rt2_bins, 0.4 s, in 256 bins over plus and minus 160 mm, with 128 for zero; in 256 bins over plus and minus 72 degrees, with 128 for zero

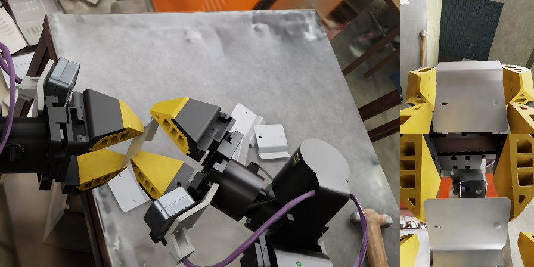R 214 -214 203, 64 75 -15, 20 2 98, 81. L 207 -183 202, -2 -100 4, 19 3 98, 59. Camera -5 1 714, 36 -45 -82, -18 -89 41

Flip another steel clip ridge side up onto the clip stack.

0 129 101 123 127 141 118 30 128 128 128 128 127 128 110
